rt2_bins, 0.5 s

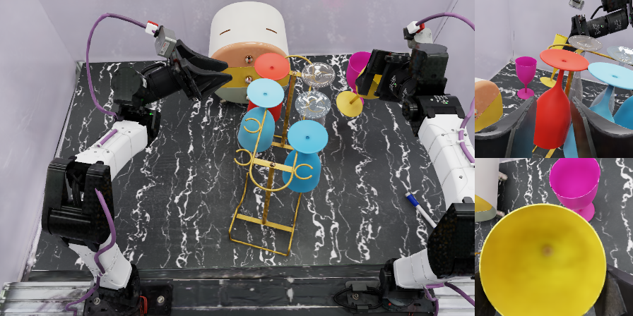R 439 -288 250, 88 11 -46, -1 -97 -24, 81. L 401 65 343, 28 -93 26, -96 -25 15, 36. Camera -173 23 951, 51 2 -86, -1 -100 -3

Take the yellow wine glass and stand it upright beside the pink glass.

0 142 120 81 100 152 131 143 131 106 116 135 114 113 154
